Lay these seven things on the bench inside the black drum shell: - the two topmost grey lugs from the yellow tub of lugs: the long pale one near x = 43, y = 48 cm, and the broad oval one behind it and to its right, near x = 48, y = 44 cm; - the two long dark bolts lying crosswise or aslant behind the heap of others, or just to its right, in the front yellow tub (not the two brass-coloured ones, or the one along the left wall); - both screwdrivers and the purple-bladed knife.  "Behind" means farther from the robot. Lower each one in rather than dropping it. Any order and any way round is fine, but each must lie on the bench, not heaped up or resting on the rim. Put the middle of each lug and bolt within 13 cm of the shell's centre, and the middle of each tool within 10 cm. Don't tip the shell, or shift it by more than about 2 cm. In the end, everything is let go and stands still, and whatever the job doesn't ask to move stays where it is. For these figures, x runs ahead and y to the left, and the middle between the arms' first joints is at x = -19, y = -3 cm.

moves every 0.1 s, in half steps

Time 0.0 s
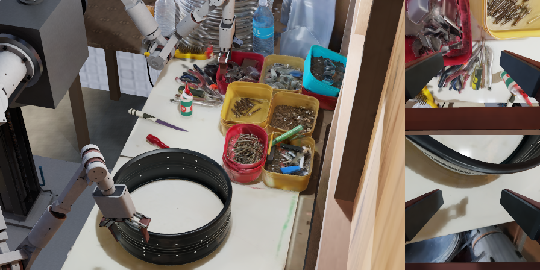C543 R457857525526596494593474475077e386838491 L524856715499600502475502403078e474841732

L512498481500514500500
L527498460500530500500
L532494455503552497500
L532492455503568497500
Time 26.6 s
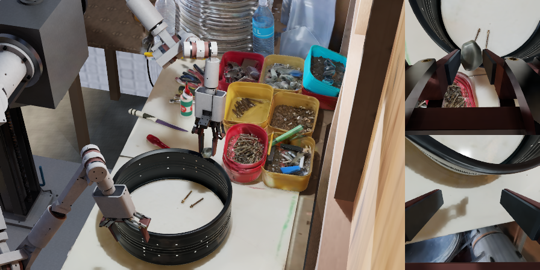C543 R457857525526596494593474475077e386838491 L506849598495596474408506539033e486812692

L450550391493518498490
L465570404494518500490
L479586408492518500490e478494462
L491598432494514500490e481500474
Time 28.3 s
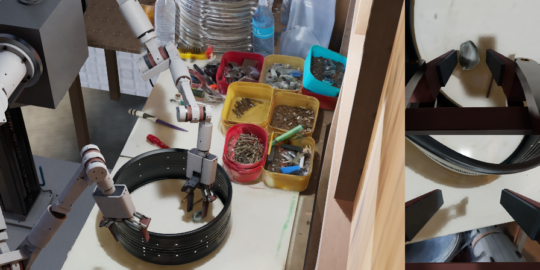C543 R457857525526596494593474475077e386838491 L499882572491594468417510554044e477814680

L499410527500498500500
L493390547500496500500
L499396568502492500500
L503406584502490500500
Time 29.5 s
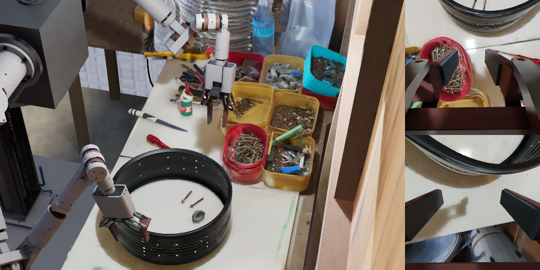C543 R457857525526596494593474475077e386838491 L516843631495596473407505535040e495815719

L563488612502488500500
L564490616502486500500
L564492614504488501494
L564494616504488501494
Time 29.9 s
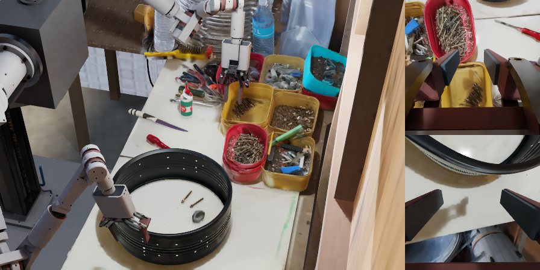C543 R457857525526596494593474475077e386838491 L530841655497597475404504527036e497814736

L561494612502488501495e500498564
L562496614502488501500e497496561
L562498614502486501500
L561500619504486501500
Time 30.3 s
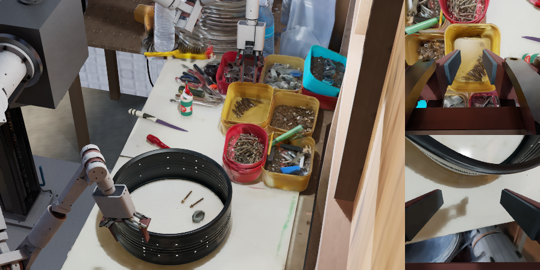C543 R457857525526596494593474475077e386838491 L543840679498597477402503519033e497811750

L561504619504488501500
L560506615504488501500
L559510619504486501500
L559516617502486501500
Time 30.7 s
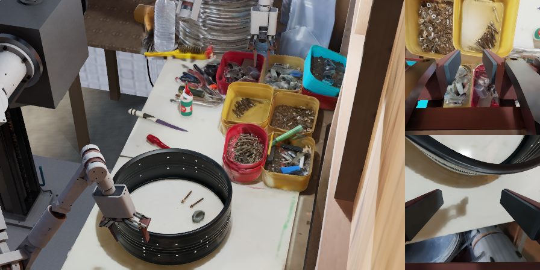C543 R457857525526596494593474475077e386838491 L556843704499598480401501510033e495808763

L557530611505486503500e491492537
L555542610505484503500e489496532
L543564590502486501500
L535580574504488501500
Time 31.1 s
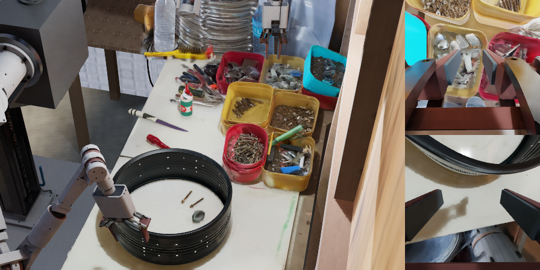C543 R457857525526596494593474475077e386838491 L567853725500598482400500500033e493807770

L517574543502492501500
L505562513
L501534504
L499508502
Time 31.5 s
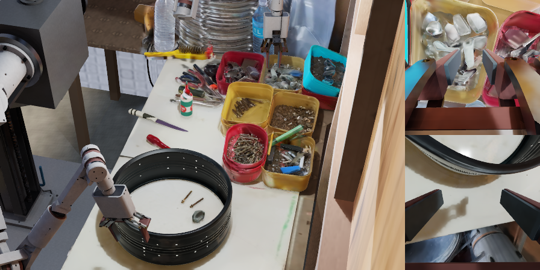C543 R457857525526596494593474475077e386838491 L568864729500598483400499497033e490811772

hold
hold
L505520505496498501500
L509538510492494500500
L506540507494494500500
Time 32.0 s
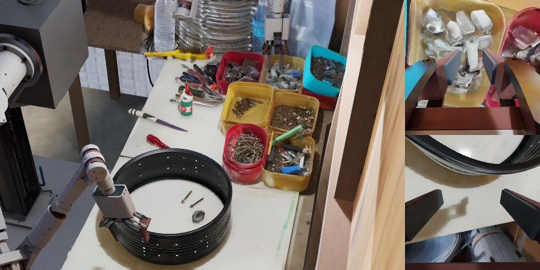C543 R457857525526596494593474475077e386838491 L570867730501598480400500496033e490812772

L499542504
L499532502
L499522502
L500510500498500500467
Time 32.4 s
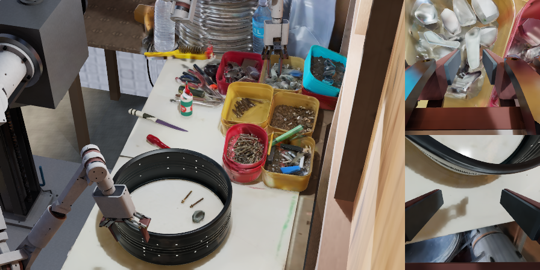C543 R457857525526596494593474475077e386838491 L570874731501598479400500494027e488815772

L500504500498500500467
L500502500500500500480
L500500500500500500483
L500500500500500500483
L500500500500500500483
L500482500
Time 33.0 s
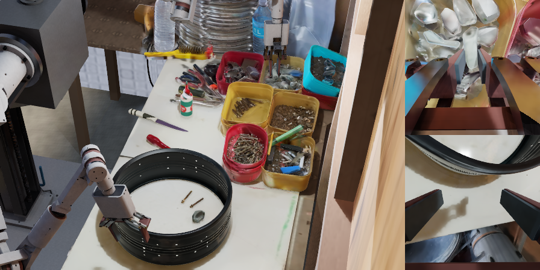C543 R457857525526596494593474475077e386838491 L570874731501598478400499494018e488814772

L500464500
L500450502
L502438500
L504462499
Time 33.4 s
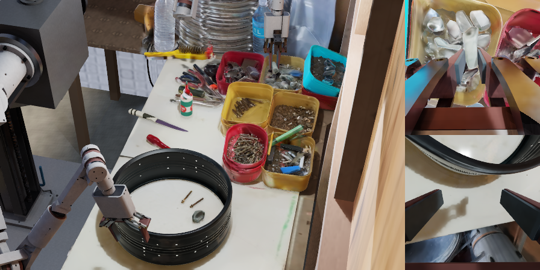C543 R457857525526596494593474475077e386838491 L570864731500598478400499495018e490811772

L502488500
hold
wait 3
L497472488
L492442475
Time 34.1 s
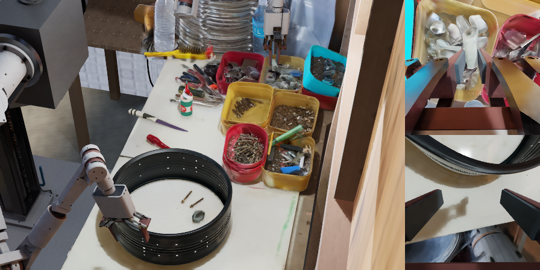C543 R457857525526596494593474475077e386838491 L569862730500598479400498494018e490810772

L480426439496504499490
L465426412494506500490
L456442391494508500490
L452460382494508500490
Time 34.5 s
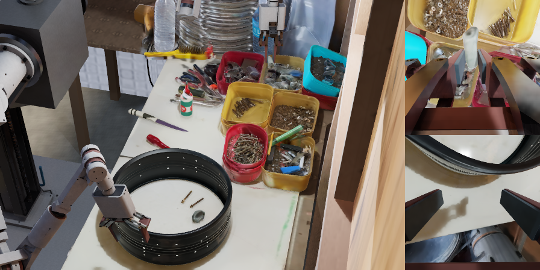C543 R457857525526596494593474475077e386838491 L561846711500597474400499497018e493810765

L446474377492508500490
L446484377492508500490
L444490376494506500490e501532423
L442494376494506501490e498532420
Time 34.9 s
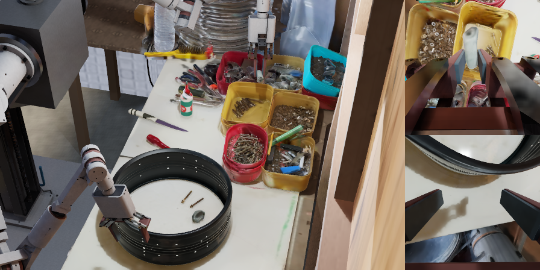C543 R457857525526596494593474475077e386838491 L550842685498595470400499502018e494815752

L441498375494508501490
L444500378494508500490
L443500374494508500490
L444502376494506501490
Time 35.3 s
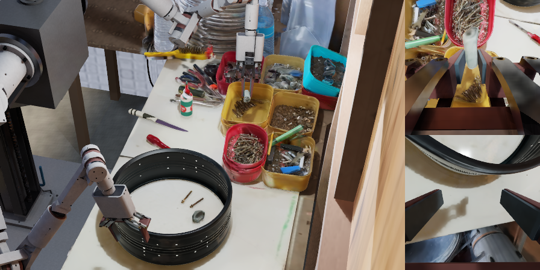C543 R457857525526596494593474475077e386838491 L538843659496594466400498506018e493819736

L442502376494506501490
L443502380494506500490
L442502376494508500490
L440504377494508501490e478508413
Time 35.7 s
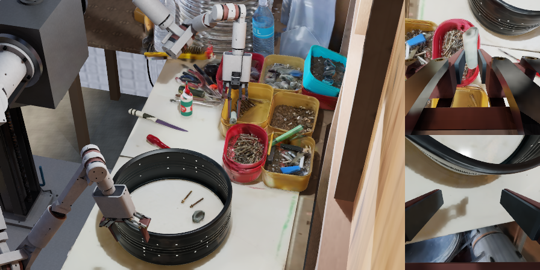C543 R457857525526596494593474475077e386838491 L528843636495592462401499510018e491821722

L442504376494506501490e476504415
L441504375494506501490
L442508376494506501490
L442512376494506501490
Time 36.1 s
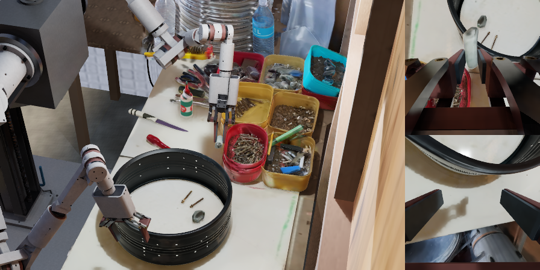C543 R457857525526596494593474475077e386838491 L515845607492590458401499515018e486821704

L446520377494508500490e490480445
L449526381494508500490e494474452
L455540388496506501490
L457550387496506501490
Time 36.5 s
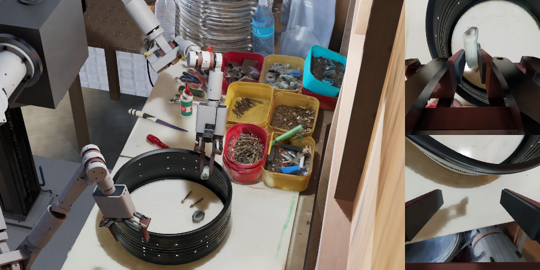C543 R457857525526596494593474475077e386838491 L506851584490589455402499518018e483818693

L463568396496506501490e482482453
L467580403494506501490e485480456
L478588421496506499490
L480590431496506501490
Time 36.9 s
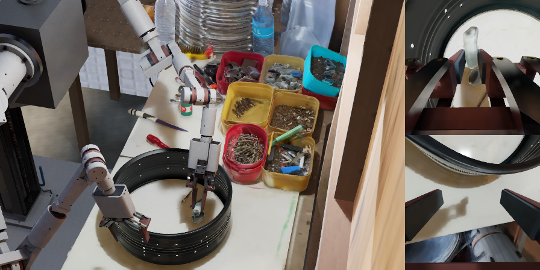C543 R457857525526596494593474475077e386838491 L499869561488586450403499523018e478814682

L485584458
L496574484
L499552496
L500536502
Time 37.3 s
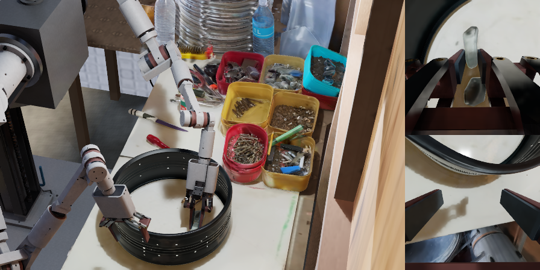C543 R457857525526596494593474475077e386838491 L498883557487586451403499524018e477813679

L498518500500500500514
L500506500500500500513
L500502500500500498511
hold
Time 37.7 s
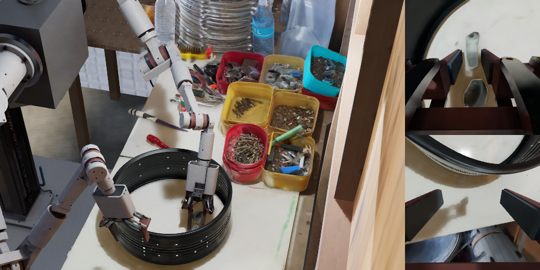C543 R457857525526596494593474475077e386838491 L498884557487586450403500524029e477813679

hold
hold
hold
L501468506
L501438514500502500500
